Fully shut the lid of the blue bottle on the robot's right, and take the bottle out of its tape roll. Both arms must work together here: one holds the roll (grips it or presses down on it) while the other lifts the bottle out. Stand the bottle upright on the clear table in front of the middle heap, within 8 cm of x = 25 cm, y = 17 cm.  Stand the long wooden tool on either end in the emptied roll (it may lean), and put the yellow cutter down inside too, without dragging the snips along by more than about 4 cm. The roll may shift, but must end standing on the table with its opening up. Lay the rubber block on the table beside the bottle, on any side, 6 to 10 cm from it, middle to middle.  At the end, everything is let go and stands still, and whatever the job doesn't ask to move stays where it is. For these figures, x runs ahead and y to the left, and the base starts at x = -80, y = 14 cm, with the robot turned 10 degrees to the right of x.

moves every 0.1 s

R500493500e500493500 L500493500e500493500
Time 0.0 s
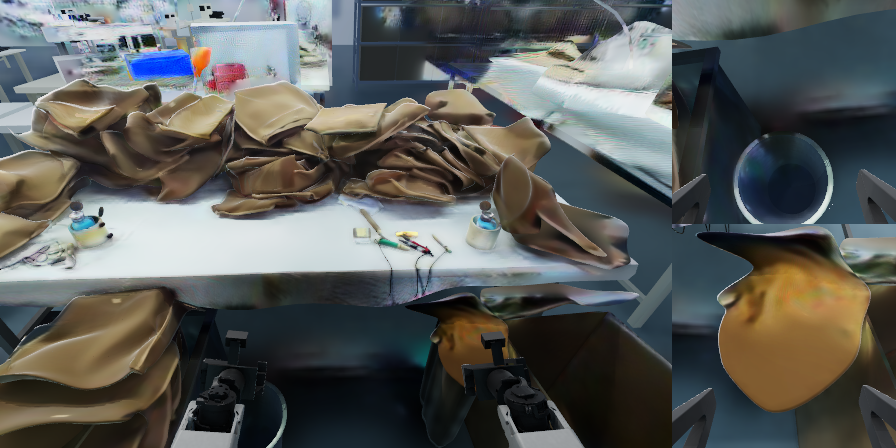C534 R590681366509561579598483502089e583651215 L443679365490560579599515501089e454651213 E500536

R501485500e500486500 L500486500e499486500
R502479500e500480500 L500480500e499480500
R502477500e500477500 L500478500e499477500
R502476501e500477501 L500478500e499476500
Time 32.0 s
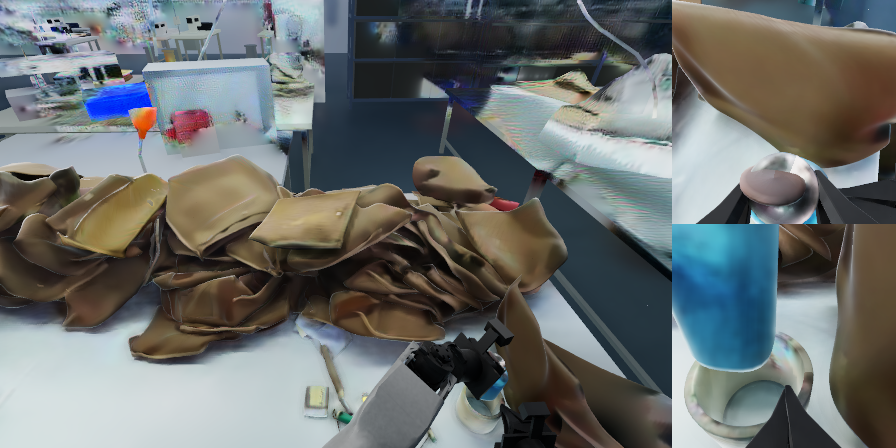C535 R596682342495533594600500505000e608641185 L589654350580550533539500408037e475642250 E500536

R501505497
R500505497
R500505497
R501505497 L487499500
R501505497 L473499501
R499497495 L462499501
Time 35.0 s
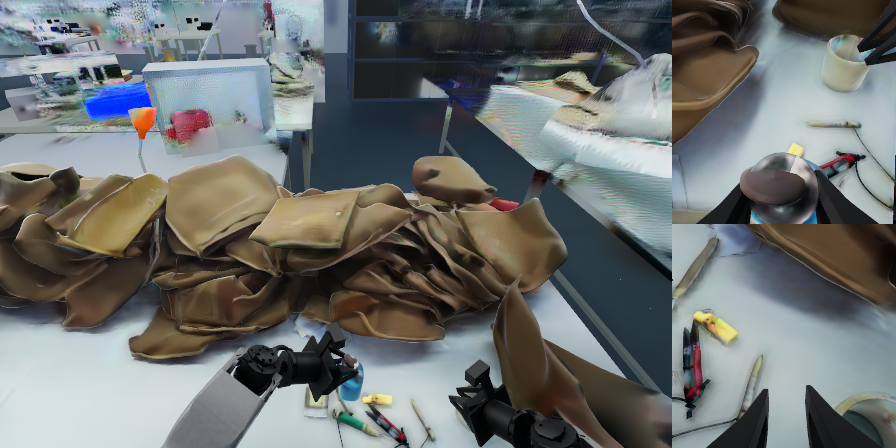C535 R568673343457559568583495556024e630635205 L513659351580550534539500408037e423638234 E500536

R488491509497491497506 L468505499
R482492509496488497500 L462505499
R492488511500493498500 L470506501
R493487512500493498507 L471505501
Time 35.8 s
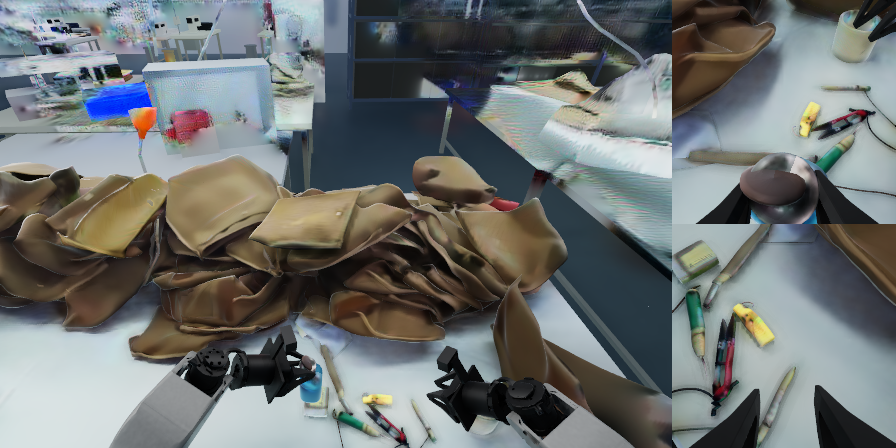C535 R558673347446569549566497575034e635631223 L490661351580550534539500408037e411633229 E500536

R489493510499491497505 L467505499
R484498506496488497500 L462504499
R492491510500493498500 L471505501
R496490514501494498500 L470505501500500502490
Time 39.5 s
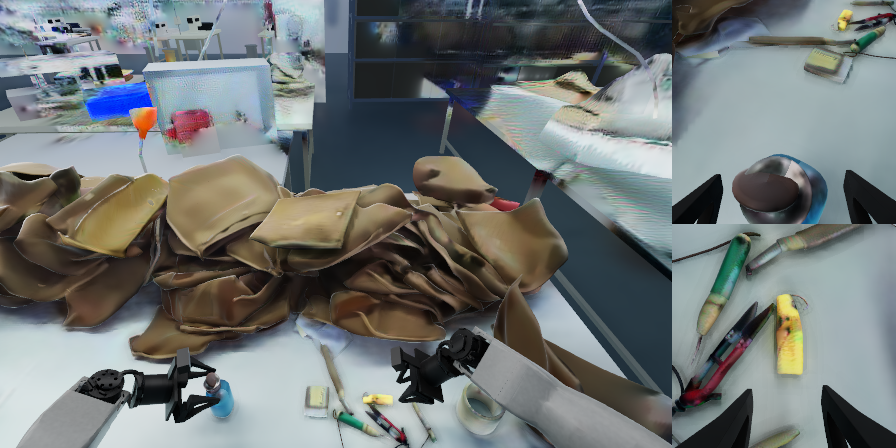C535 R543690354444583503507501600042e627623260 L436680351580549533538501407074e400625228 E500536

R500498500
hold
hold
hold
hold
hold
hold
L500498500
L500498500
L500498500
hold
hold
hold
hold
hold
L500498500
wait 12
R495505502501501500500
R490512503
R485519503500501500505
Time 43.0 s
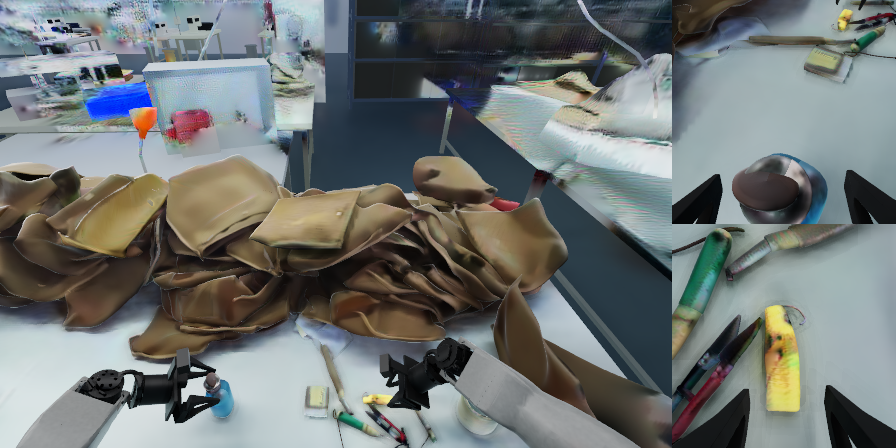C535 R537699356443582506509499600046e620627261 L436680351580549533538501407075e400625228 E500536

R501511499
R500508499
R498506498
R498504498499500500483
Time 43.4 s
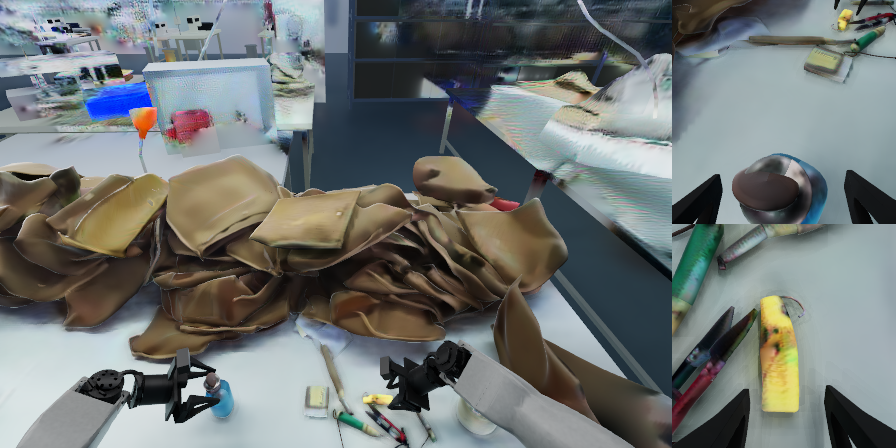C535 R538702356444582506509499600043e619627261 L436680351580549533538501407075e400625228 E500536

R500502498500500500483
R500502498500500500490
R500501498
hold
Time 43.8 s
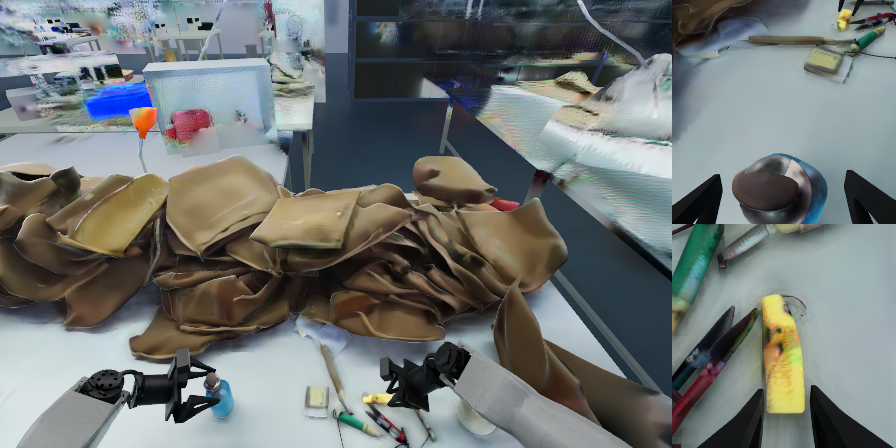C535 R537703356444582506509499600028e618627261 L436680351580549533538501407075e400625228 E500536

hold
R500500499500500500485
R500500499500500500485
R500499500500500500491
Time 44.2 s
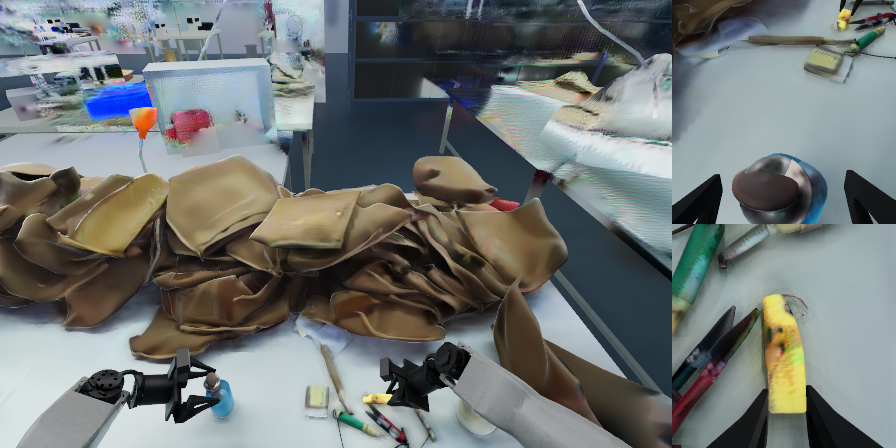C535 R537703356443582506509499600023e618627261 L436680351580549533538501407075e400625228 E500536

R500499500500500500492
R500499500500500500492
R502498503
R505497506
R506489507 L494493498
R506482507 L489489495
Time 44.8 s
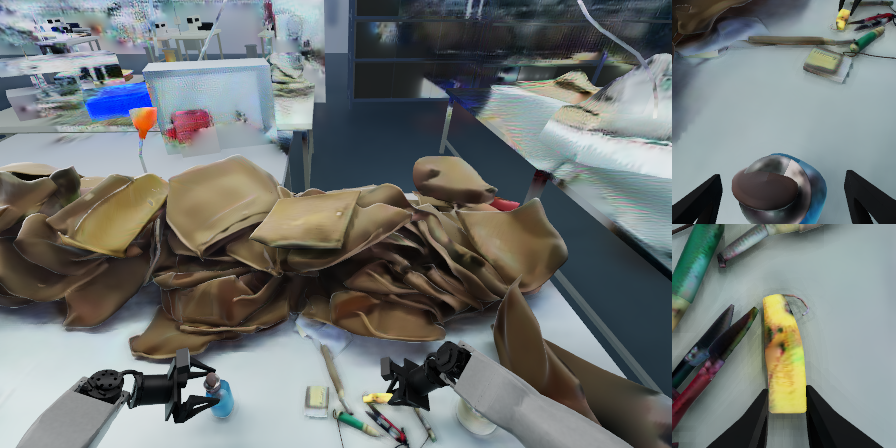C535 R538703356443582505509500600023e618627262 L436680351580549533538501407075e400625228 E500536

R507470504 L483484493
R509459504 L479482492
R510461505501500499490 L482485492
R515463504501498496490 L493487494499501504500
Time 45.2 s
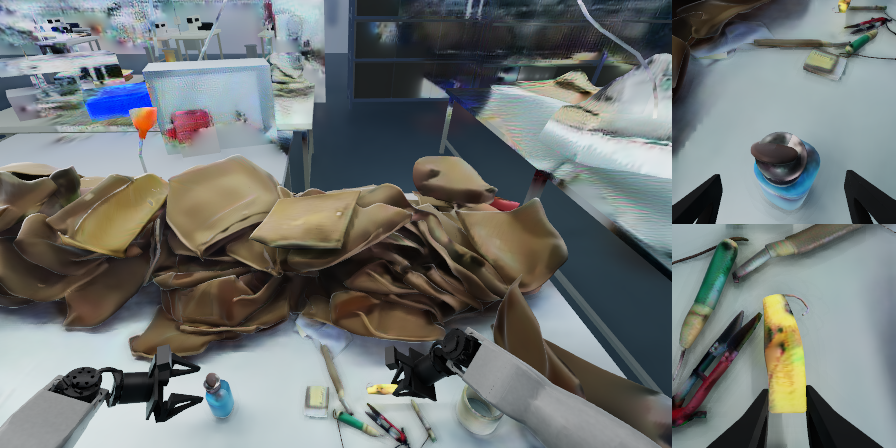C535 R540691356444583504508500600023e624624262 L429673348580550533538501407075e395621225 E500536

R517463500501496493490 L501486495498502507500
R514470501501496494490 L504487498499502506500
R520472502502495491490 L513487501499504510500
R526472499502493487490 L524489503497505515500
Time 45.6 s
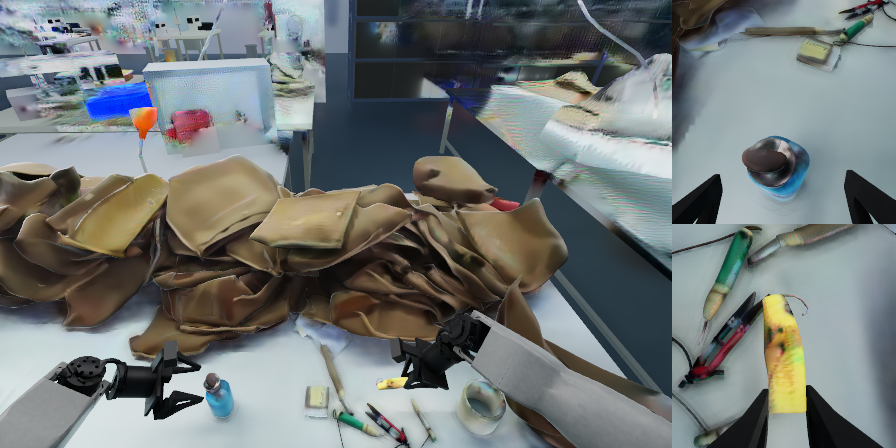C535 R546682354454589501500500600023e630618264 L432671346574561528534501406075e391618225 E500536

R520476499501494490490 L522487504498505511500
R523472504502495490490 L522479510500504510500
R527471501502493486490 L525483509499505514500
R520476499502494490490 L521487505499505511500
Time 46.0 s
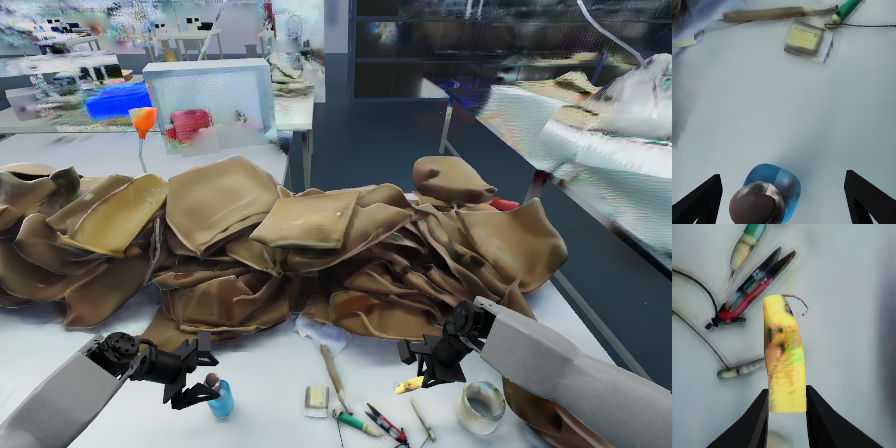C535 R554675352469595497490500600023e636611267 L442667348564574521527504404075e390615230 E500536

R521475504503494490490 L524482509500505511500
R526475500503492486490 L527485509498505515500
R520481499502495490490 L521488506499504510500
R519480503504495491490 L526484510501504508500
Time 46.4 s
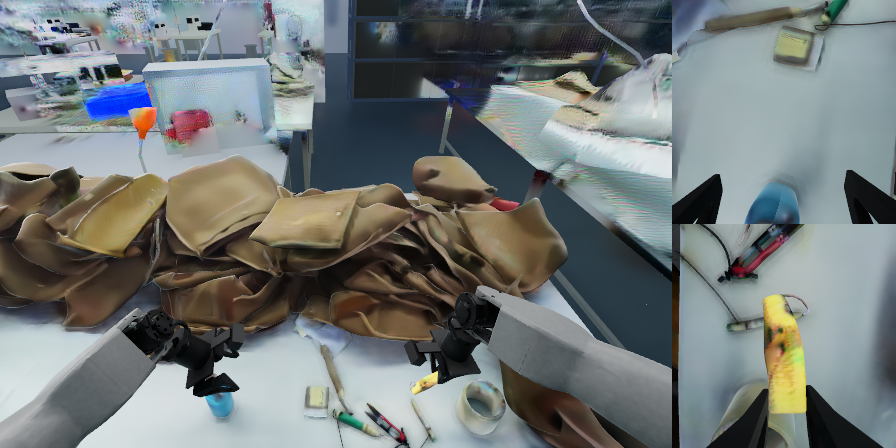C535 R562669352483599498481499598023e640604270 L452664350553584515520505402075e392614238 E500536

R525483500504493487490 L528494508499505514500
R520487498503495489490 L523497505498504511500
R516486502504496491490 L529495509500504507505
R520489501504495489490 L529504508500504510505
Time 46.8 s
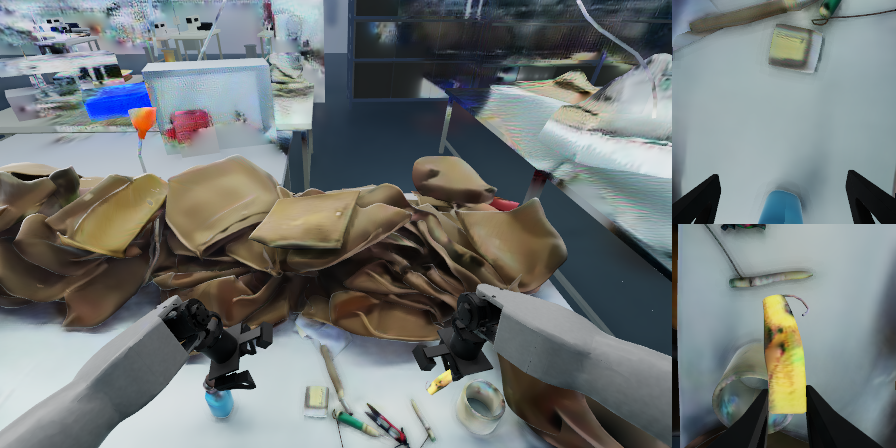C535 R569667351499600501473498596023e643600271 L460666351539592510514505401077e396614246 E500536

R520490498503494490490 L527509505499504510500
R519490499504495491490 L533510505499503508500
R520491499505495490490 L530514505499503509500
R520493498504494489490 L531516506499504510500
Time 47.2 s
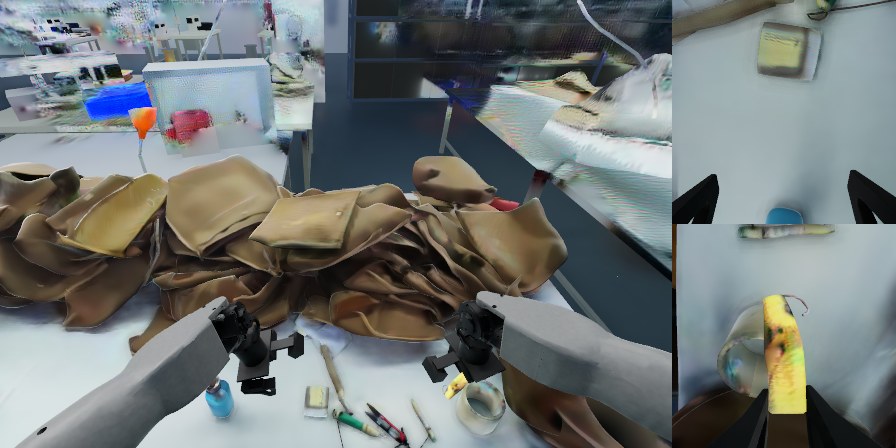C535 R577666349513599507466498594022e646596271 L471673352525597506508504400079e403616255 E500536

R513494499502497493490 L523508505499503505500
R512493501503497493490 L523507506499502505507
R516493500505495491490e508483502 L524512505499502508507
R518493498504495490490e510481502 L526516505499503510500
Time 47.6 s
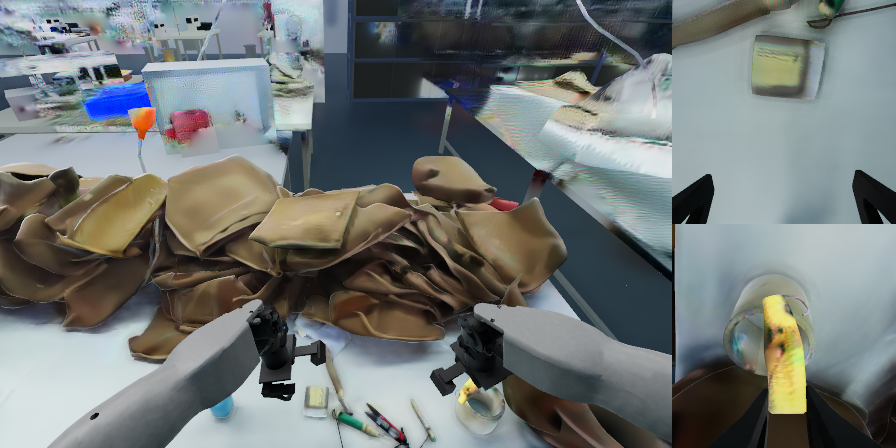C535 R582667347524596511459500591022e648593271 L479680353515599503504503400085e410618261 E500536

R514491501503497494490 L526509502499503505500
R511488506504498495490 L521505504499502504500
R510491503504497495490 L515505506500501505500e520504510
R510495499502497495490 L512506506500501506500e520504509
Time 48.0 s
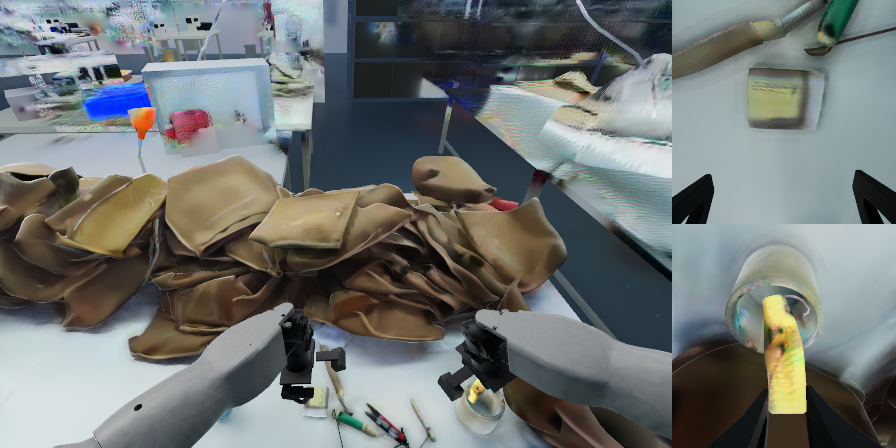C535 R586665348531594517455499589022e650590271 L486683354507600502501502400085e417620267 E500536

R508496498501498496490 L515506501499501503500
R507495500502499496490e504488503 L515505499499502502500
R505493502502499497490e503487504 L509503501500501503500
R505490504502499498490 L506500504
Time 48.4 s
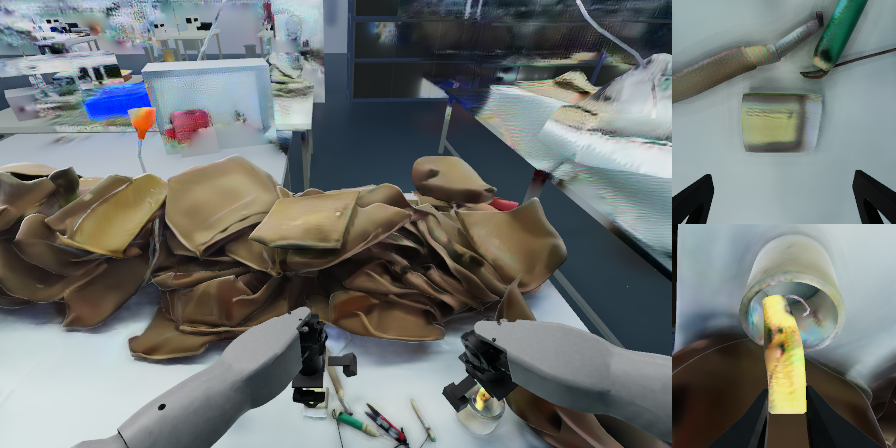C535 R588667346535592518453501588022e651588271 L491686353504600500499500400085e422621269 E500536

R505490505502500498490 L506500503500500502500
R505493502502499498490 L506502502500501502500
R505495500501499498490 L508502501499501502500
R503496499 L506500501
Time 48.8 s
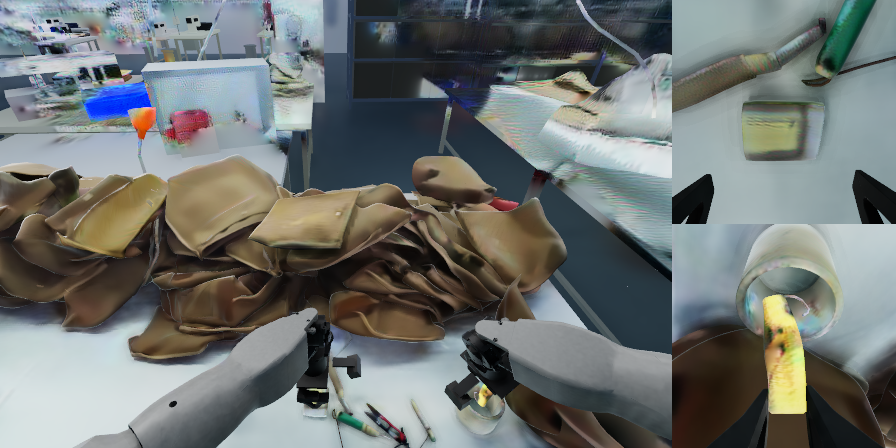C535 R590666347537591520452501588022e651587272 L493688354501600500498500400085e424621270 E500536

R502495501e502490503 L503497503
R501494502e502490503 L500497503
R501492503 L499498502
R501491504 L499498501
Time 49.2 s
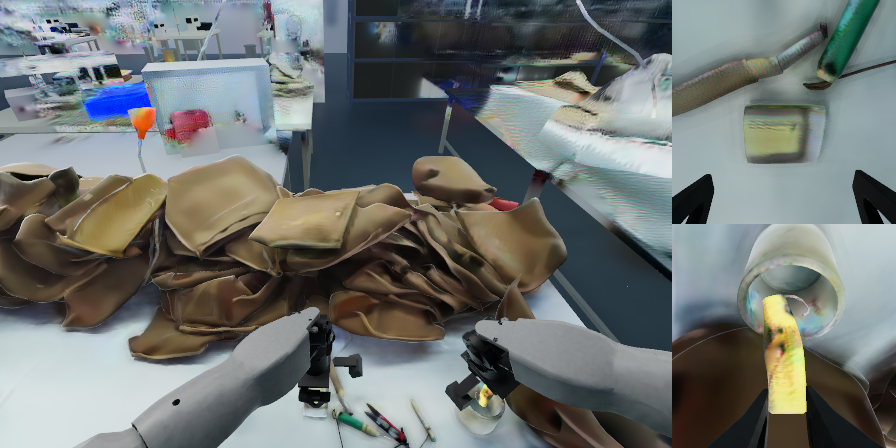C535 R590665347537591520452501588022e652586272 L493688354501600499498499400085e425621271 E500536

R501496501 L499497501
R501498499 L500497501
L500498501
R500498500 L500498500
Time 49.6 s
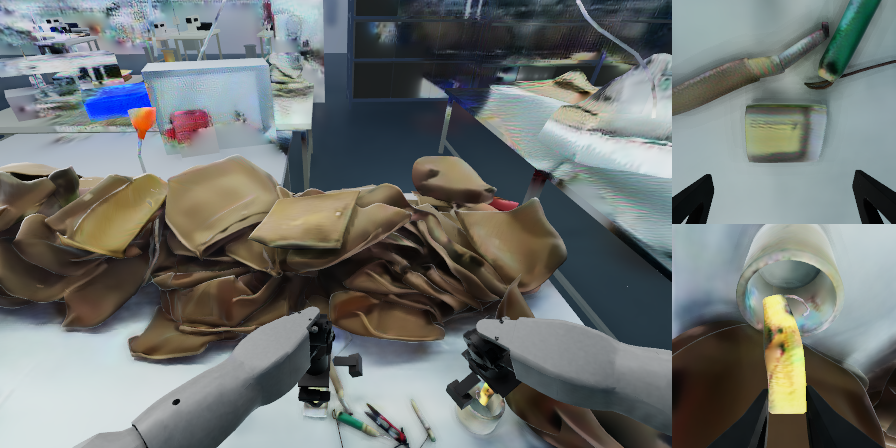C535 R590665347538590520452500588022e652585272 L493688354501600499498500400085e425621271 E500536

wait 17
R501507500 L499507500
R501516501 L499515499501501500500
R502529501 L499524498501502500500
R501538499 L500530494
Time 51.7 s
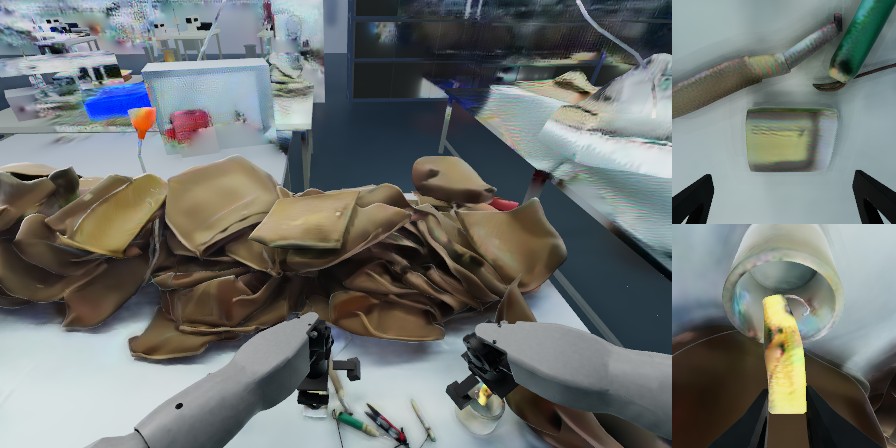C535 R592671349538590521452499588022e651587272 L492694355501600501497501400085e427622270 E500536

R499528497 L501521495
R499526497 L502515496
R499528500 L502514499
R499527502 L503512499
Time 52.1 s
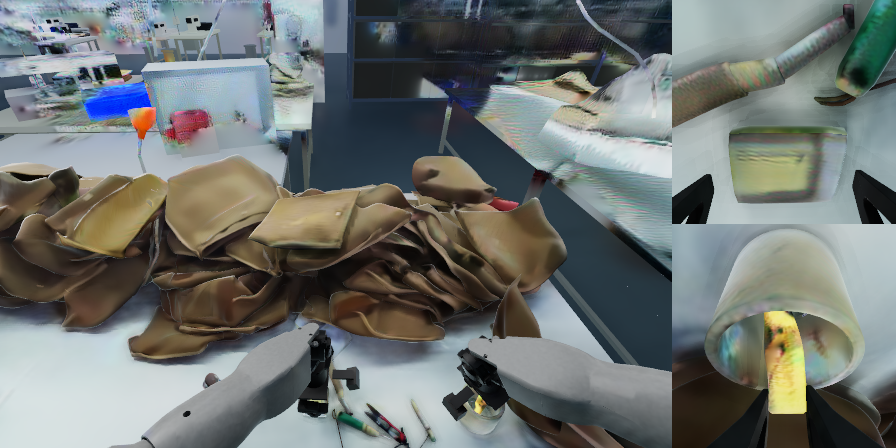C535 R592682350538590521452499588022e648592272 L492701354500600501497501400085e429625268 E500536

R498522497 L502510498
R498516496 L501508498e508505496
R498511498 L502506498e508505496
R498505499500499500508 L503505497
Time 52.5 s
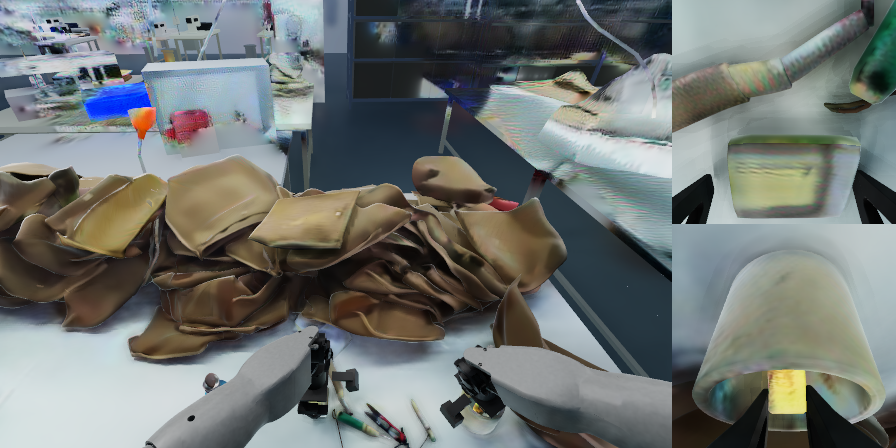C535 R592688349538590521452500588022e646595272 L492703355500600501497501400085e431626267 E500536

R498502499 L503505497
R499501498500499500514 L502503498499501500485
R499500499500499500509 L501501498499501500485
R499500499499500500505 L501500500500501500491
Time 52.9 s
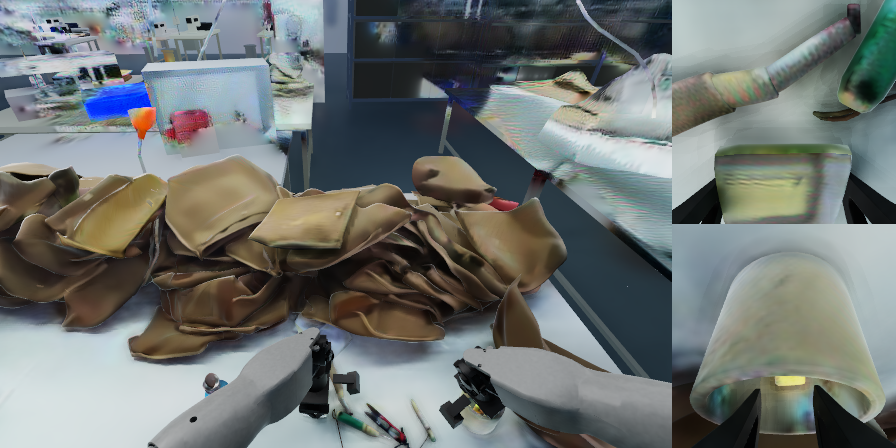C535 R592688349538590521452500588032e646595272 L492704354500600499497499400069e432627267 E500536

hold
Re499503497
Re499503497
R498485498 L501500501501500500487
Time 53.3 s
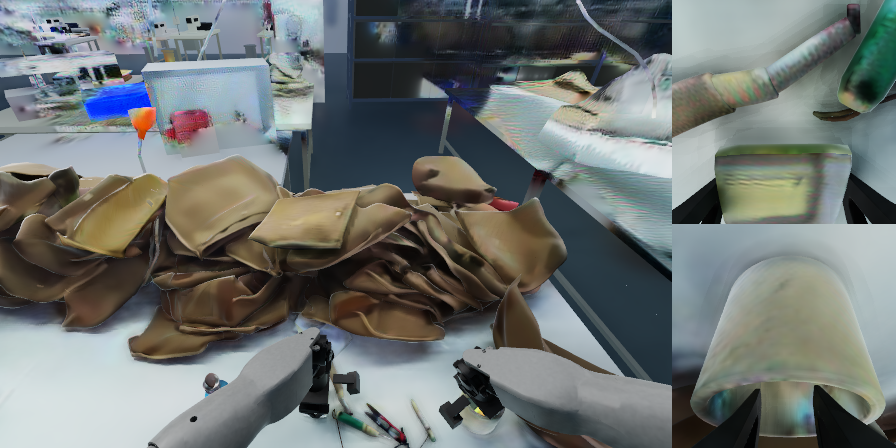C535 R591688348538590520452501588032e646596272 L493704354500600499496499400068e432627267 E500536

R497469498 L501500501501500500487
R496466501 L500500500501500500489
R495467508502503504500 L500495500501500500480
R491471507500505508500 L499489500501500500480
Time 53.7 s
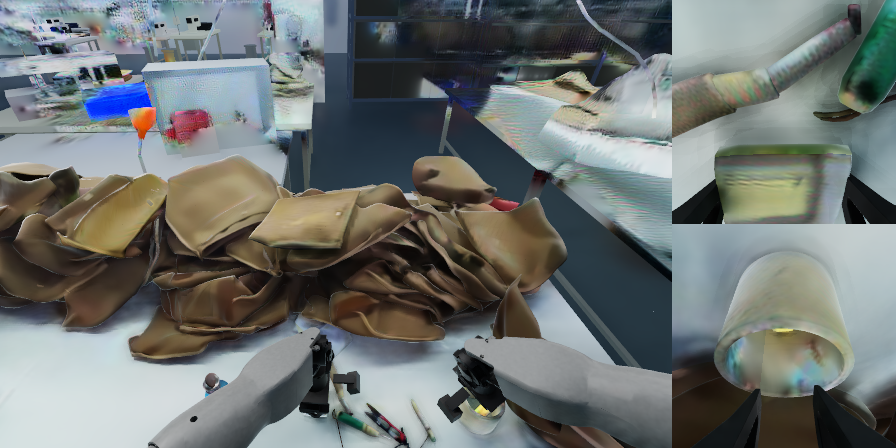C535 R588679348535592519453500588032e647593272 L493704354501600500496500400067e431626267 E500536

R486479505498508511500 L494476499500500500480
R482485506497509513500 L489464499
R488492505498506509500 L488472502
R490497504498506509500 L477482503e483494494
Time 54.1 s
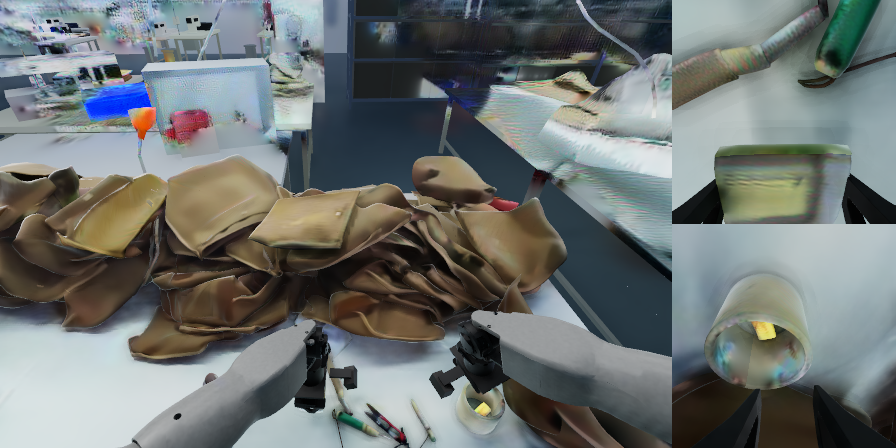C535 R582673350522597513462496592032e647593272 L490695353500600500496500400067e426624267 E500536

R485499502497507511500 L468490497e479496488
R485498503497507510500 L469495492
R486496505498507509500 L463501491
R485496505498507510500 L463501492
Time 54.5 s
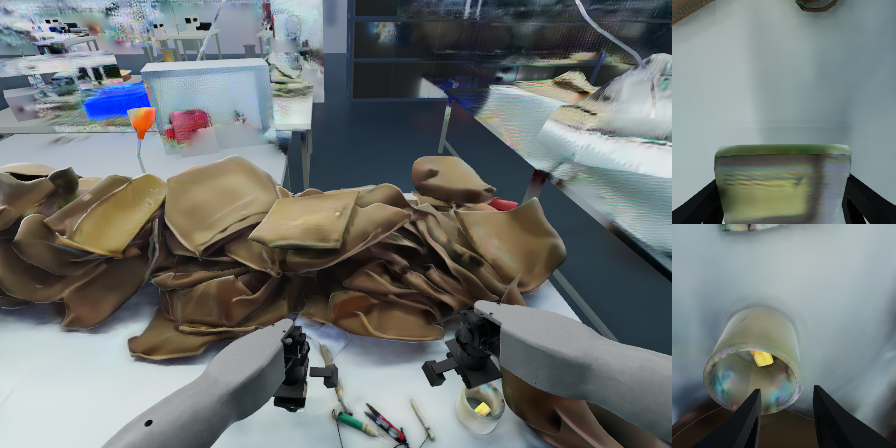C535 R576673352509599508472495596032e646595272 L478694352500600500496500400067e419623263 E500536

R485496504498507511500 L461501493
R492498502498505507500 L472499495
R491498502498505506500 L472500494
R488496504498506508500 L469500494
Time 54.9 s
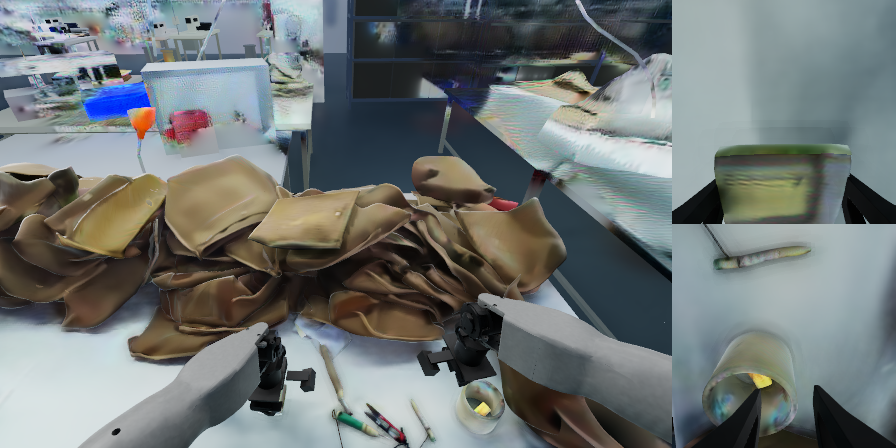C535 R572672353498600505479495598032e645597271 L466696350500600500496500400067e412621259 E500536

R484495505498507511500 L464500493
R490497503498505507500 L471500495
R487499503498507509500 L485498497
R479497505497510513500 L498497498
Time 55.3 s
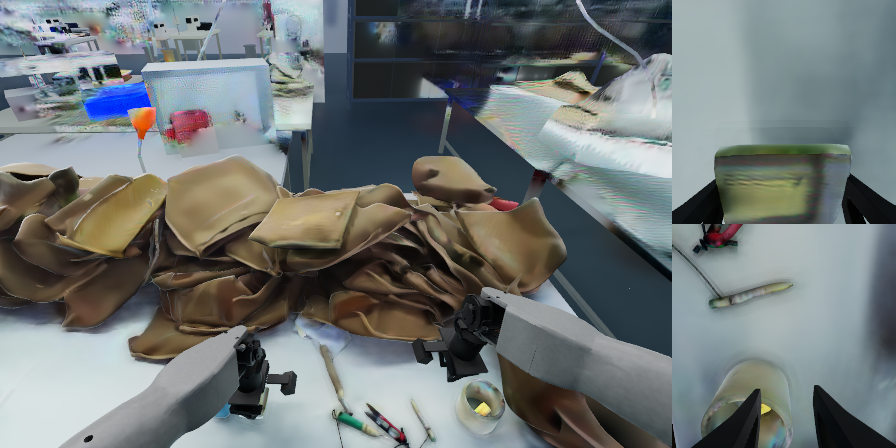C535 R566671355485599503490495599032e643601271 L456696349499600500497500400067e407620255 E500536

R474497507498512515500 L504496498
R473500507498512514500 L503497499
R471502506498513514505 L502497499
R470504506499514513505 L501497499
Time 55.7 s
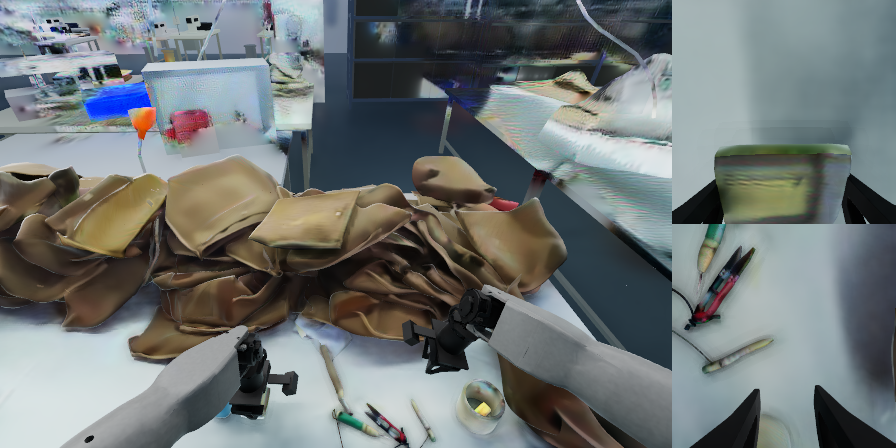C535 R555670359466594507509496600034e638608269 L457696349500600500496500400067e407620255 E500536

R467505506500515512507 L500497500
R465507505500515511505 L500498500
R463508505501516511507
R462509506502516510505e465536482 L500498500
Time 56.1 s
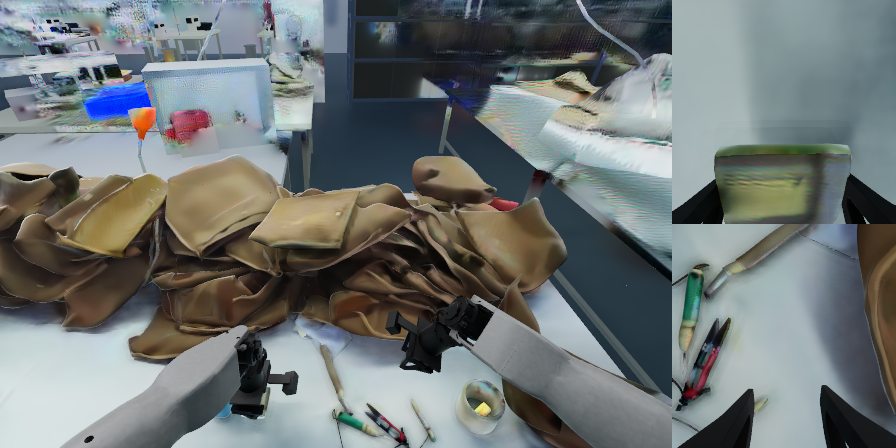C535 R542671364455587519532495595042e629619265 L457696349500600500496500400067e407620255 E500536

R462510505501516509507 L500498500
R460512503500517509505 L500498500
R461512503499517507505
R463511504498517505500
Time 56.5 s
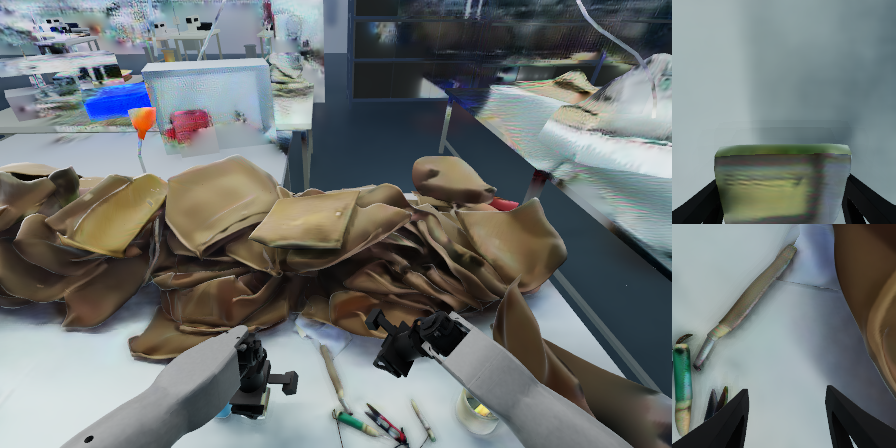C535 R529675367454583532554497584048e613631259 L457696349500600500497500400067e407620255 E500536

R464511505498518503500 L500498500
R464509507497518502500
R464512505496518501500 L500498500
R471512509494520498500
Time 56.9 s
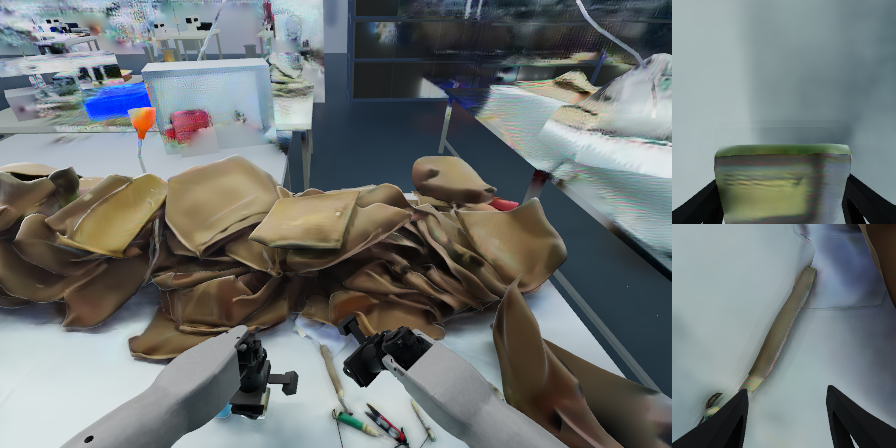C535 R513682366459583537570503572048e602635260 L457696349500600500497500400067e407620255 E500536

R492502519498517496500e502478534
R490501519497517495500e490483530 L500498500
R486503515496516496500e479491522
R483503512497513498500
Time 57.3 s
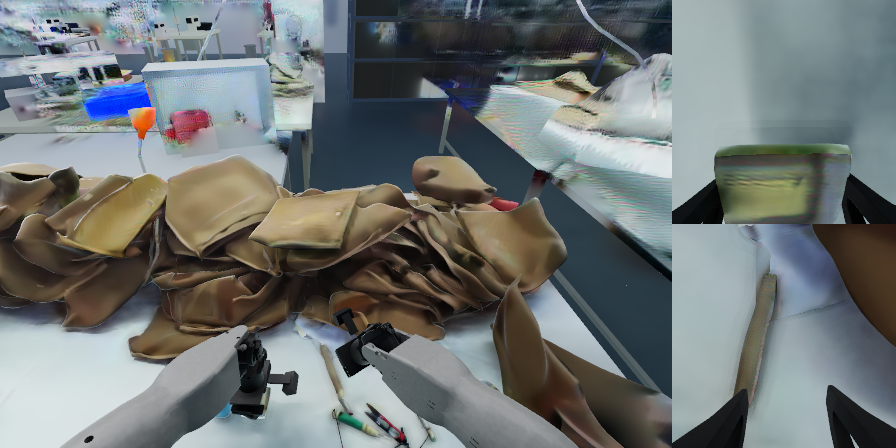C535 R511684373474587542585499553048e598631269 L457696349500600500496500400067e407620255 E500536

R482499503498506500500
R486501500498505500500
R493503503498506500500e492494508
R496504505498506499500e495492510
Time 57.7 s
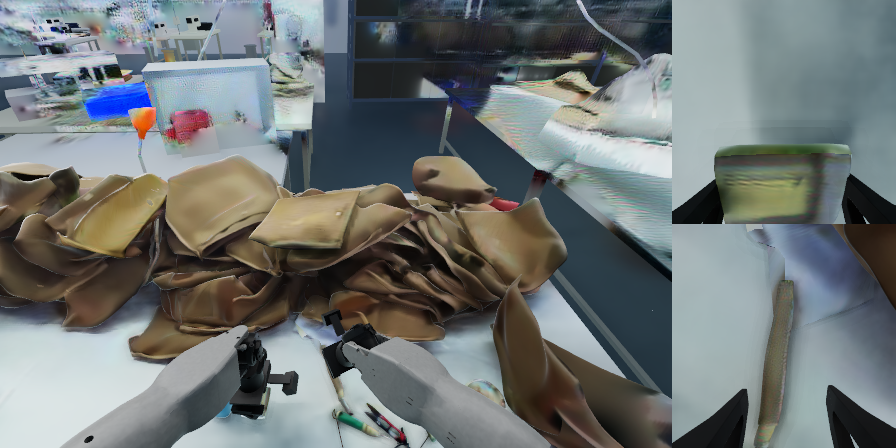C535 R506686372478588541588500548048e591632270 L457696349500600500496500400067e407620255 E500536

R494500506499505500500
R498495511501506499500
R493496507500505500500e494492510
R490499503499504501500e497490512
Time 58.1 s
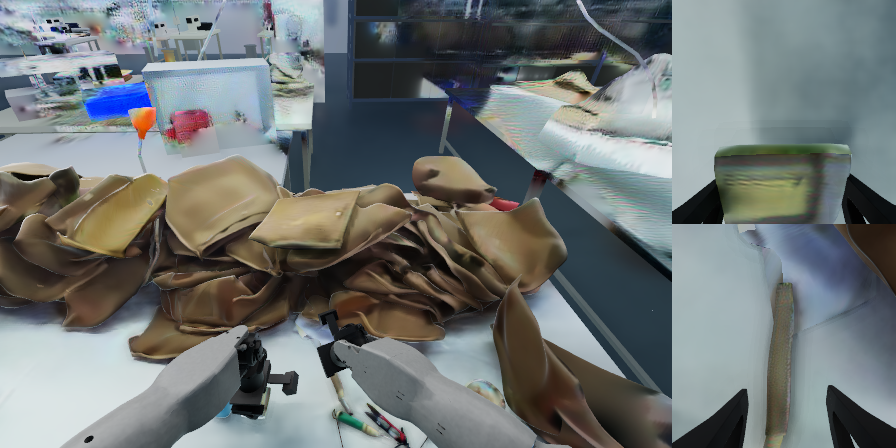C535 R502688372482590541591500542048e588630273 L457696349500600500496500400067e407620255 E500536

R496497505499503500500
R504493510501503499500
R502494506e502495505
R501497503e503495503
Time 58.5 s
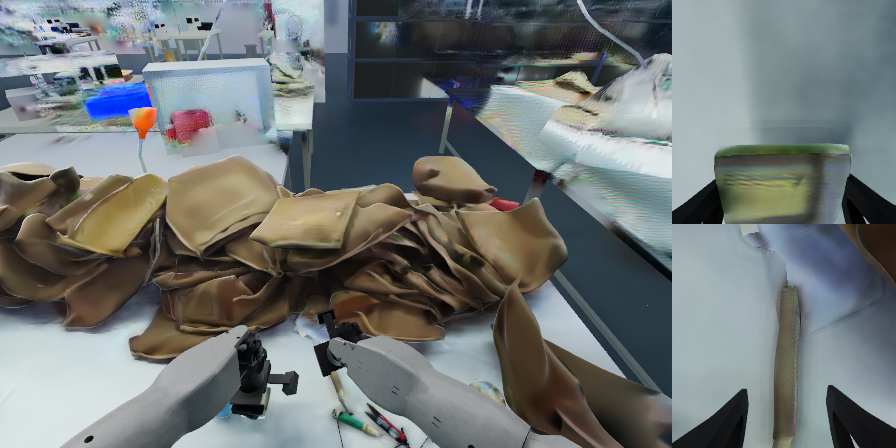C535 R502688373484590541592499540048e587629275 L457696349500600500496500400067e407620255 E500536

R501496503
R503496504
R502498502
hold
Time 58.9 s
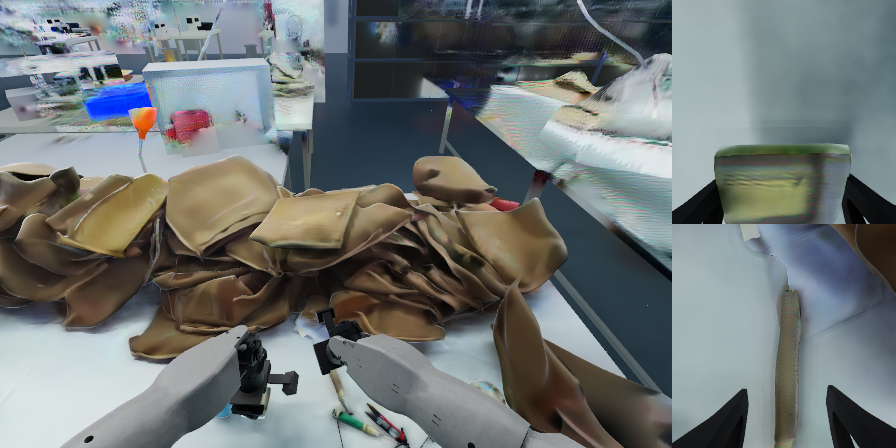C535 R502687374483590541592499539048e587628275 L457696349500600500496500400067e407620255 E500536

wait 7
R500498500
R500498500
hold
hold
R500498500
hold
R500498500
R500498500
R500498500
R500498500
hold
R499508503500501501500 L497504500
R497517506500503501500 L494510499
R498527507500503499500 L494514498
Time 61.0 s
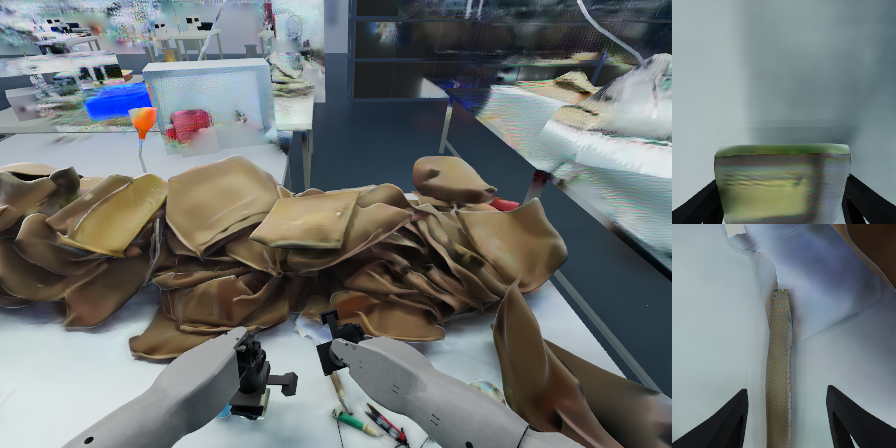C535 R504692376484589542593500537048e587628276 L456698349500600500496500400067e408620255 E500536

R493529505500502500500e488493509 L493517497
R491522502e492491510 L497514498
R496512504 L500510499
R500504507 L502505500
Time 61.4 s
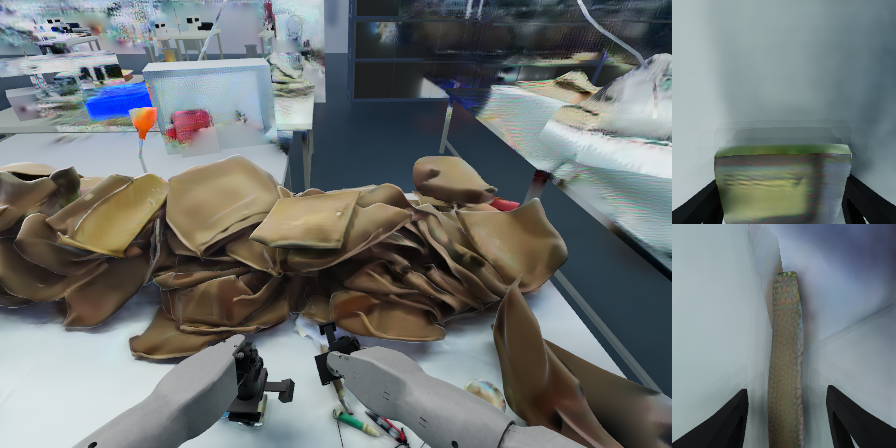C535 R502702376484590541594500535048e584627278 L455703348500600500497500400067e408621254 E500536

R498504504 L502502500
R496503500500500500495 L501500500500501500514
R495502498500500500495e500493506 L500500500501501500507
R495499499500500500477e502492507 L501496500501501500519
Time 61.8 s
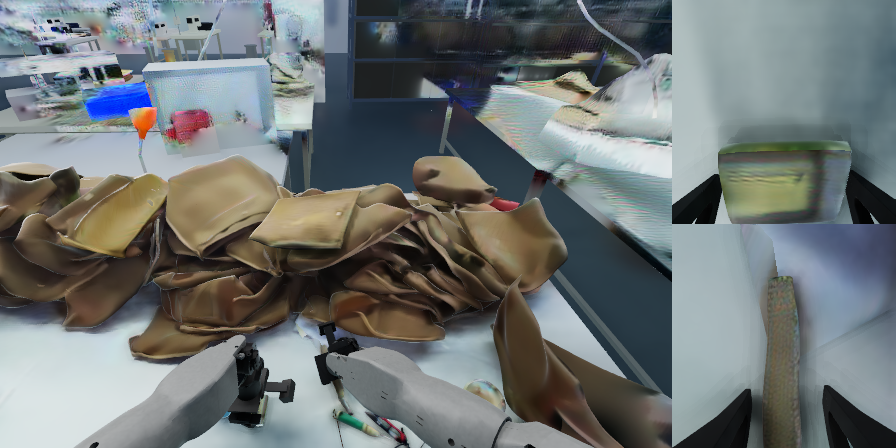C535 R501703377485589542593499535039e583626279 L455703349500600500496500400077e409621254 E500536

R498499500500500501481 L501493500500501500512
R501498502500500500473 L502479500500500500507
R502499501500500500484 L502465501
R501499500500500500487 L501464502
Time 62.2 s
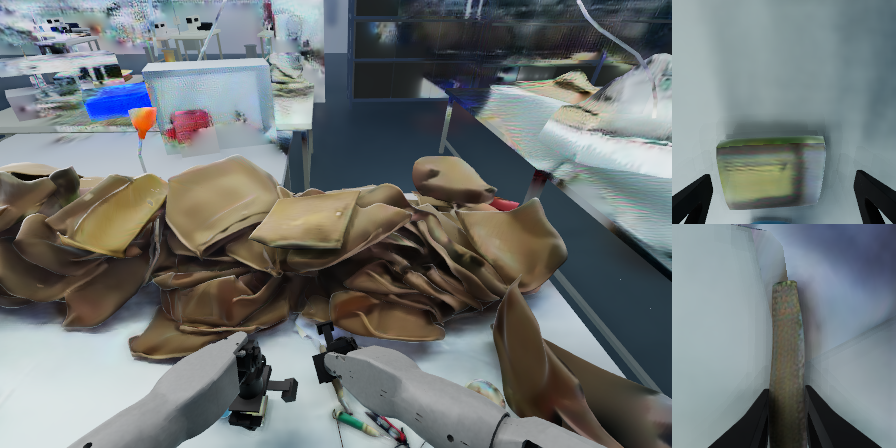C535 R500703377484589542593500536021e583625280 L457699346501600499495499400086e407621254 E500536

R501494500500500500486 L500462502502499499500
R501487502500500500486e507491508 L502461496501498497500
R501485503e508489509 L502467494500499497500
R501467504 L502468483501496493500
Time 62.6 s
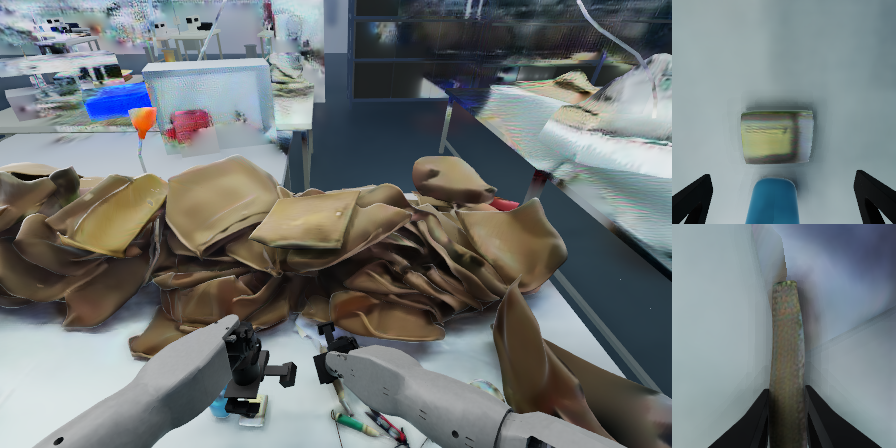C535 R501701376484590541594500535021e586623282 L459683346506600501498501400086e401616252 E500536

R501450503 L505466470501493488500
R509446498504501502490 L504466456500491485500
R520450497508502502490 L502470452500490485500
R536460493512504503490 L504470448500490484500
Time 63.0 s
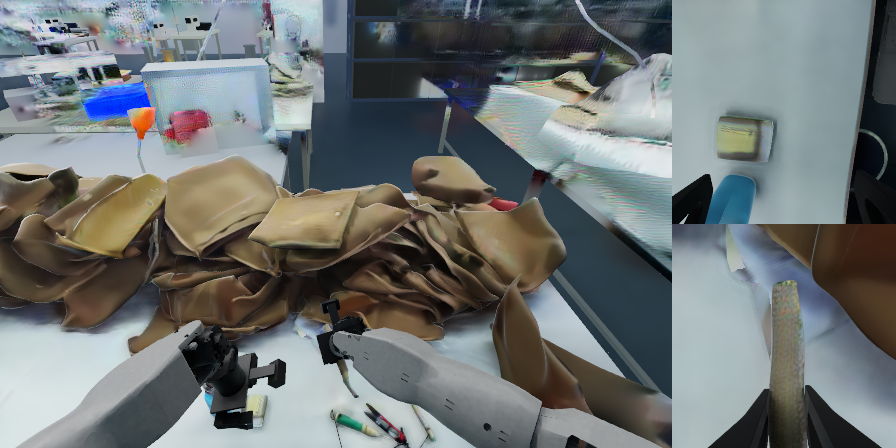C535 R505679377483585550594500533021e597622280 L461670334525597504510502401086e392614239 E500536

R547470488513505504490e558498477 L506467445500490482500e475492438
R548479487512505503490e553497475 L505476458500493487500e483494453
R544479490511505502490 L503484470499495492500e489495467
R536478492511504502490 L502493480499497496500e494497480
